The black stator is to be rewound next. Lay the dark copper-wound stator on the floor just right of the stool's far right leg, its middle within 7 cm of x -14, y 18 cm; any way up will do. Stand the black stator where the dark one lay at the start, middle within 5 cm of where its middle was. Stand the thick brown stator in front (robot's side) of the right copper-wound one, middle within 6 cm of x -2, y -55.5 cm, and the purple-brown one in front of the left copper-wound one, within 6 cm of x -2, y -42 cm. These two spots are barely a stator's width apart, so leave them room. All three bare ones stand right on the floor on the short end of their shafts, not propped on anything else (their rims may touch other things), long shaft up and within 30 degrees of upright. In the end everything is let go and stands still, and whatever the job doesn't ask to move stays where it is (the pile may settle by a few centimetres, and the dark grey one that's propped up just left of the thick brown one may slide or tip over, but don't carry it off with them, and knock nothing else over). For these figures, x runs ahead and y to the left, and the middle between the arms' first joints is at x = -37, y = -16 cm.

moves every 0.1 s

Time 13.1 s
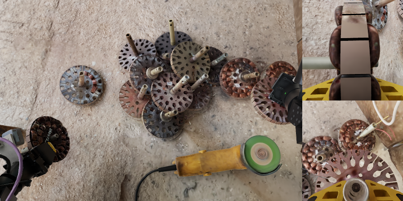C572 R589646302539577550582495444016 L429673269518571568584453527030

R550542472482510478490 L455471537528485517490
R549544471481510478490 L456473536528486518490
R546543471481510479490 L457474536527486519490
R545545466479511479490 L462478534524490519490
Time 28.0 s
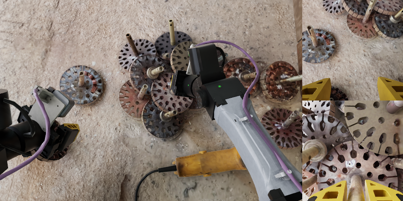C572 R521670315475585546595531494016 L454643281540578548578499437048

R496462496508498503490
R496462497508497503490
R496462497508497503490
R496463497508497503490
R496463497508498503490
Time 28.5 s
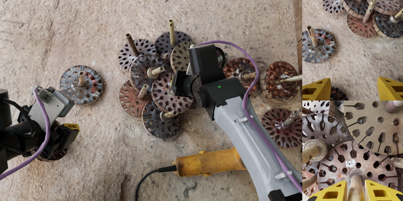C572 R522670314476586546595530494016 L454642281540578548578499437048

R496464497508498504490
R496466500508498504490
R493469505509497505490
R491472510510497506490
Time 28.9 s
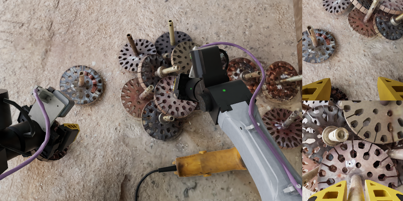C572 R523666311478587545596528493016 L454642281540578548578499437048

R490478512509497506490
R491485514508498505490
R492491514506499504490
R493492514506499503490
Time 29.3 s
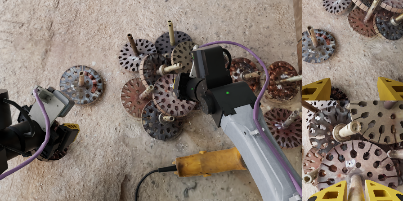C572 R522663310474585547595531496016 L454642281540578548578499437048

R494492514506499503490
R496493513505500502490
R497494511504500502490
R497496510503500502490
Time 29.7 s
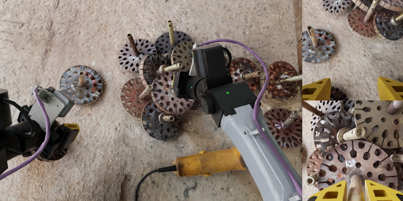C572 R522662312473583549595532498016 L454642281540578548577499437048

R498497508
R498498507
R498498507
R507495495497500499490
R517491484492500497490
R522491476489499496490
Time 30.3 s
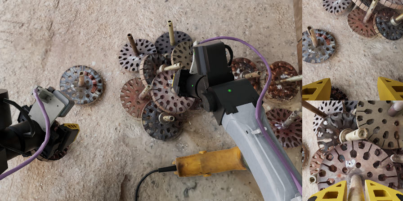C572 R522659312472583548594533498016 L454642281540578548577499437048

R524486473488500496490
R524485470488501495490
R524485464489501494490
R524488458490499493490
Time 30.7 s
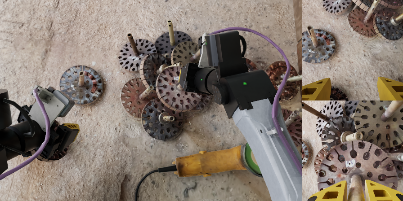C572 R525651312472584547595533498016 L454642281540578548577499437048

R532493449495497490490
R540494442499494488490
R538499445500495489490
R542515450500494486490
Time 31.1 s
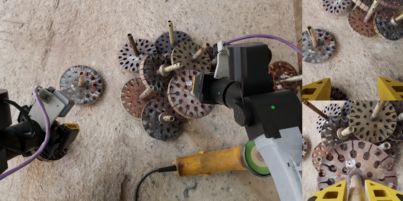C572 R533643303474581553596528505016 L454642281540578548577499437048

R542530457499492484490
R543540460498491483490
R546544469501491481490 L511507506502495502500
R545540480506490480490 L523514511504491505500
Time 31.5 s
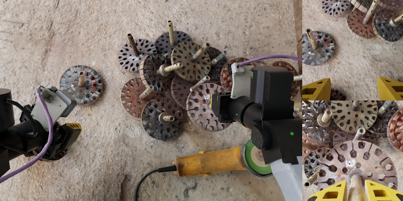C572 R544649296479581554598517511016 L456642281540578548577500436048

R532529487506491483490 L518516511503490505500
R525525493506491484490 L514522512501486506500
R522523496507492485490 L514522514502485506500
R524527496507492485490 L526526511502488507500
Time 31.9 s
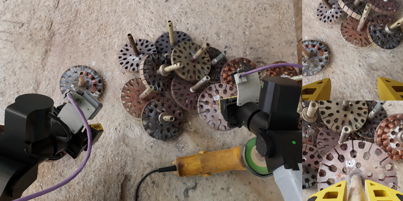C572 R552656296484577561597503522016 L469645282538577552576506435048

R524526493504495487490 L517524511501488506500
R524527492504495486490 L517523513502487507500
R522527493506494485490 L520521513503488507500
R522529494507493484490 L529522510503490508500
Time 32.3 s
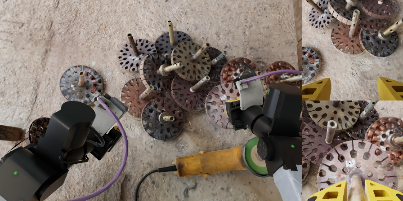C572 R558661297487575565596494527016 L479648282535577554576510436048

R519523493505495487490 L518520510502490507500
R521523490507494485490 L516519510502491507500
R523524489510493483490 L520517509503493506500
R520522488509494485490 L517515508502494506500
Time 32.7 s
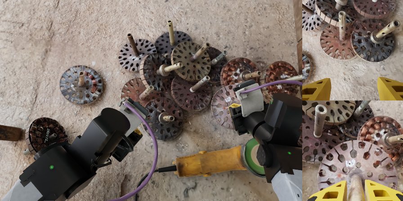C572 R563668296489571570593482533016 L490655281531579553574515435048

R518529483506496486490 L515512509503494505500
R515534481505497488490 L512507512504493504500
R510536484503499492490 L512506512505493504500
R507536487500501495490 L512508511504493504500
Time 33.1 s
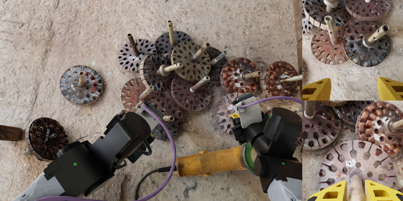C572 R566677292491570571591476535016 L496657281529579553573517434048

R505528491499502496490 L509508511504493505500
R505524494500501496490 L508508511504493505500
R495529483493499501490 L508508511504493504500
R485536471486496507490 L508509511504493504500
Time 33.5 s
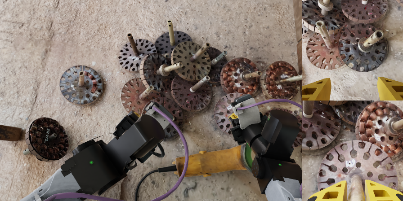C572 R566678293490568573591476535016 L501659281528580554573519435048

R485537469484496507490 L503507511504493504500
R482538466482496506535 L504507511504493504500
R480538465481497505535 L505508510504493504500
R485535459480498504526 L508510510504493505500
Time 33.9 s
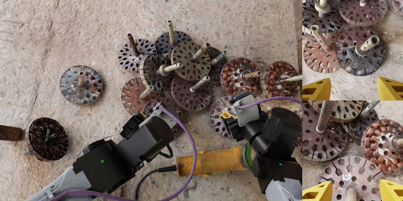C572 R562673296483563576589477539049 L504660282526579555573520435048

R490553447472500504500 L504509510503493505500
R496568442467503504500 L499507510503493504500
R497575442464504503500 L495504510503493503500
R497578443464504503500 L494504509503494503500
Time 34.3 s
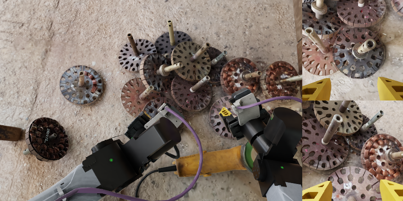C572 R559667297480557580588475541049 L506661282525580555573521435048

R498578443464504503500 L494504509503494503500
R499578443464505503500 L494504509503494503500
R499577443464504503500 L494504508503495503500
R498574445465504502500 L496503506502496503500
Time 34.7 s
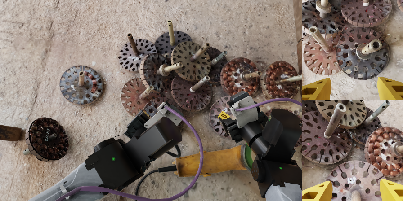C572 R559672294480562576588478541049 L505662283522579557575524439048

R498564450469503502500 L497501504501498502500
R497545452474501502500 L503503502
R498518452480500503500 L507505501501500502500
R496496451484499504500 L511507500
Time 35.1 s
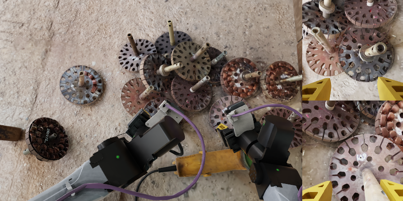C572 R561680286483572567590483541050 L506663285519579559576527440048

R495493453485498504500 L510506499
R497484469491499502500 L510504499500501501500
R500477484496499500500 L510502500
R504468494501501498500 L511503500501500501500
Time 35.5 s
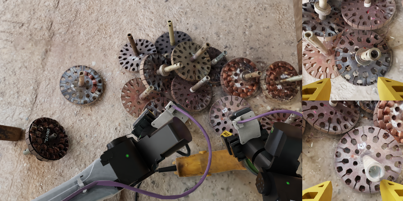C572 R561674282484573567591484539050 L509665285518579559575528441048

R505463496503501497500 L510505498
R505466494502501497500 L508505498500501502500
R504472491499501498500 L506504498
R504479489497501498500 L505503499
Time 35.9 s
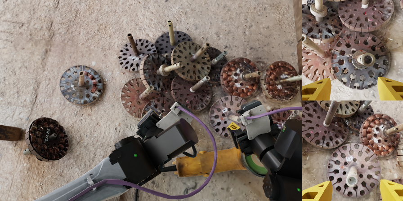C572 R563663285487567573591478536050 L511666285517578560575529441048

R503484488496501499500 L504503498
R502488487496501499500 L504503498
R501489487496501499500 L504502498499501501500
R501491487496500499500 L504502498
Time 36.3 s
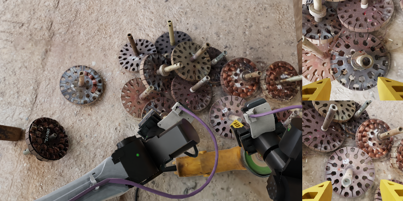C572 R564658285489565575591476534050 L512666286516578560575529441048

R500493487496500500500 L505504497499501502500
R499496487495500500500 L505507496499502503500
R499498487495500500500 L506509496499502504500
R499498487495500500500 L504508497499502504500
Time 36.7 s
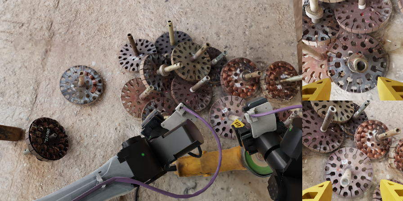C572 R564657285490565575591475534050 L513668286516579560574531440048

R499498487495500500500 L503505497499501503500
R499497487495499500500 L501503497
R499499488495499500500 L500502497
R499504489495499501500 L499503496
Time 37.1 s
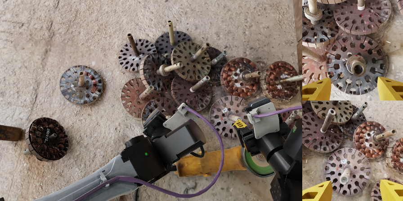C572 R565655284490565576591475533050 L514668286515578560574531441048

R499508491494499501500 L499504496
R498508493495499500500 L498504496
R498505496 L498504497
R498502499 L497503497
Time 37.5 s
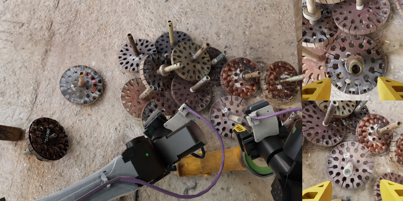C572 R565657282490569572591477534050 L515668285515579560574531440048

L497503498
L497502498
L498502498
L498501499
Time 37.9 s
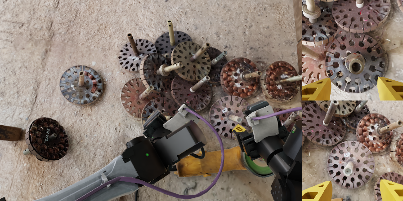C572 R565657282490569572591477535050 L514669285514579559573532440048

hold
hold
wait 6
L502507504
L504513508500501499500
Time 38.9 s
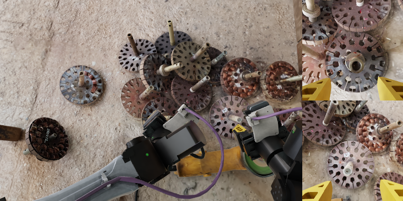C572 R565657282490569572591477535050 L514669285514580559573532440048

L506520513500501498495
L509524517500501497495
L508525518500501497490
L508524516500501497492
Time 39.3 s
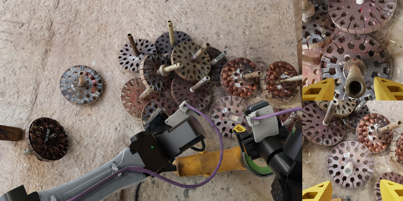C572 R565657282490569572591477535050 L515675289513580559573532440038

L507518512501501496491
L506513509501502496494
L505509507501501497495
L504507505500501497500
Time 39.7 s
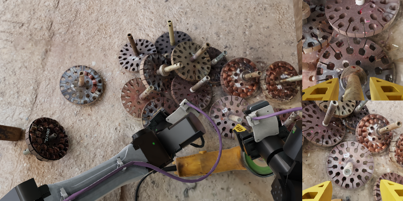C572 R565657282490568572591476534050 L516678291514580559573532440030

L503506503
L503504503
L502504503
L502504503500501497471
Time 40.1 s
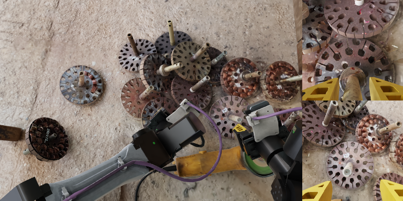C572 R565657282490568572591476534050 L516678292514579559573531440023

L501504503500501498471
L501505501500501499486
L501505500500501499485
L501504500500501499485
L501505500
L501505500
L500495499501500497490
L498484497503500496490
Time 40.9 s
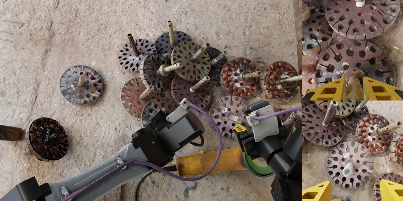C572 R565657282490568572591476534050 L516678292515579559573531440016

L496475496505500494490
L495465495507499493490
L496466496506499494490
L496466498505499495490
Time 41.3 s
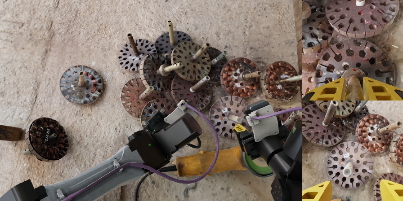C572 R565657282490568572591476534050 L516678291516578560574530440016

L497467499506498495490
L497467499506498495490
L497467499506498495490
L497467499506499495490
L498467500506498495490
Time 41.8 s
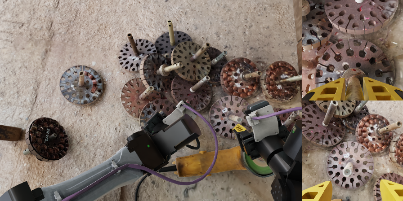C572 R565657282490568572591476534050 L514678289516580558573530439016

L500468504507498495490
L504468509508498493490
L508469513510498492490
L511471515510498491490
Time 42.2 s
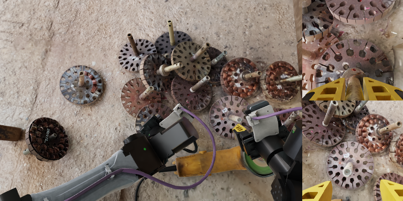C572 R565657282490568572591476534050 L512677287514581556572530438016

L512474515510498491490
L512480515509498493490
L512483514508498493490
L512486512506499494490
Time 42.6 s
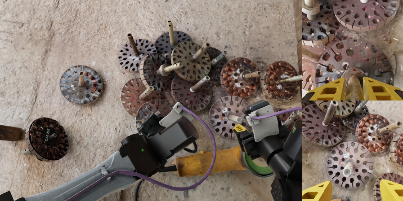C572 R565657282490568572591476534050 L512673288515578560574531441016

L511488509505499494490
L510490507503500495490
L508492506502500496490
L506494504
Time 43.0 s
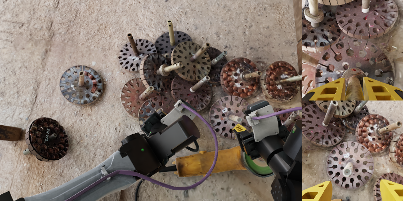C572 R565657282490568572591476534050 L514671290518576563575531442016

L504497502
L502500501
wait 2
L501502499
L500486493500499501490
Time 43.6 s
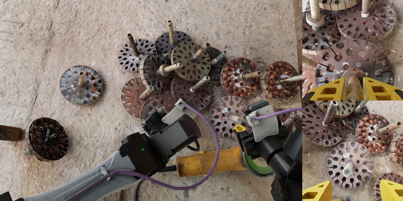C572 R565657282490568572591476534050 L515670291519575564576530442016

L500470487500498501490
L489466478499497503490
L478468468498498504490
L472481470497498505490
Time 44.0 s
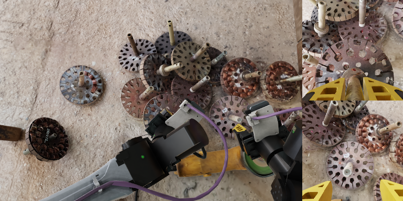C572 R565657282490568572591476534050 L517659286522573565577528442016

L459495471497497507490
L451507473497497507490
L449516473498497508490
L448527470497497508490
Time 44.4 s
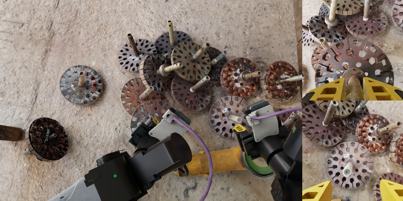C572 R565657282490568572591476534050 L507654279522572566578528443016

L451536471497497507490
L459538474497497505490
L465543475498497505490
L471544476499497504490
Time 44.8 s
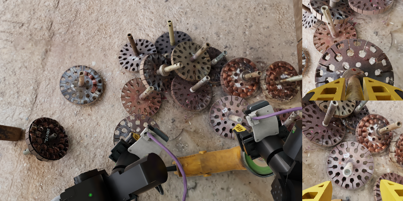C572 R565657282490568572591476534050 L496661271520573565577529443016

L475544477500497504490
L481548481500497505490
L486552486500497507490
L489544492500497507490
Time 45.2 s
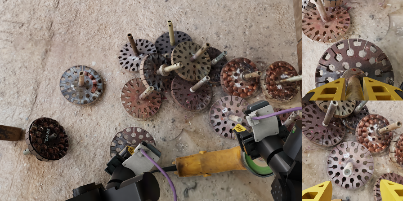C572 R565657282490568572591476534050 L493670265521574564577529442016

L489541497500497507490
L488540501500498509490
L486540501499498510490
L482539499498498512490
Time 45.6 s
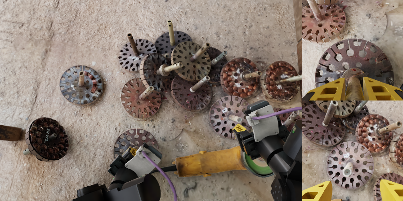C572 R565657282490568572591476534050 L494675265523572565577527442016

L475541487492500516490
L468544478485503520490
L468541478485502520535
L467538479486501520535
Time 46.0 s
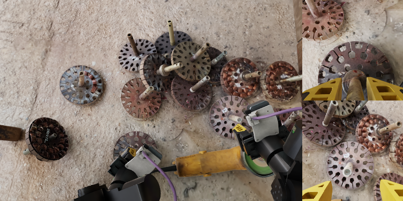C572 R565657282490568572591476534050 L495674265524572565577526442036

L465531477488500520526
L455541468485500525500
L451555466482501529500
L449564467480501531500
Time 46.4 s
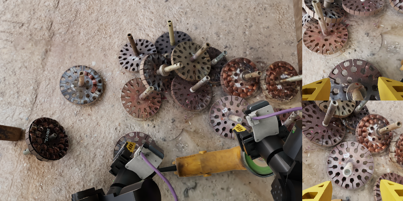C572 R565657282490568572591476534050 L498665265529565570581523446049

L449569470479501533500
L450570470479502533500
L451569470479502532500
L452569470479503532500
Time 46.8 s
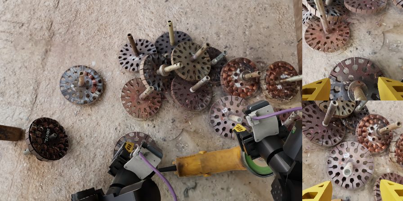C572 R565657282490568572591476534050 L497666265527566570581523447049

L453568470480503532500
L455563471481503530500
L454536467484503527500
L455505465489501522500
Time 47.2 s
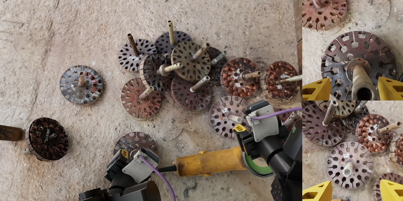C572 R565657282490568572591476534050 L490677260516577562576530443049

L473477473495502512500
L489457485500501502500
L494443496504499498500
L491439500506498499500
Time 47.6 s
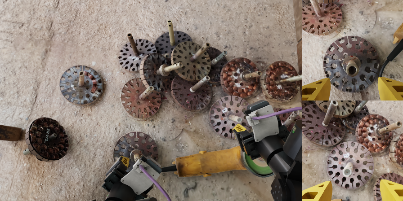C572 R565657282490568572591476534050 L493666255523576561576525441049

L484459500505498504500
L478481500503498508500
L473500499501499512500
L474504498500499513500
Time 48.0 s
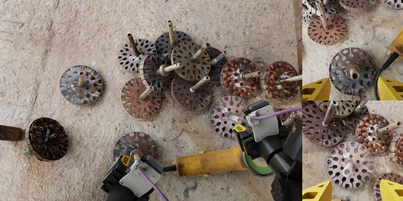C572 R565657282490568572591476534050 L495655256527571565579522443049

L476503499500499512500
L477502499500499511500
L480502498500500510500
L483501498500500508500
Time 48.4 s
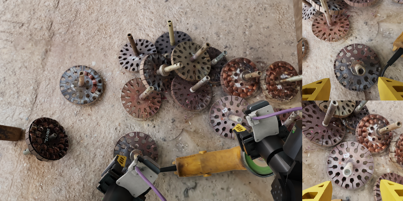C572 R565657282490568572591476534050 L492655255523572565578526443049

L487501499499500507500
L491502499499500505500
L494503499499500504500
L496503499499500503500
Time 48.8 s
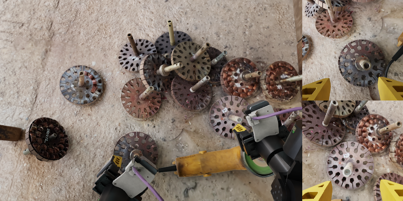C572 R565657282490568572591476534050 L490655255520573565577529443049

L498502500
hold
hold
hold
hold
hold
hold
L502501499
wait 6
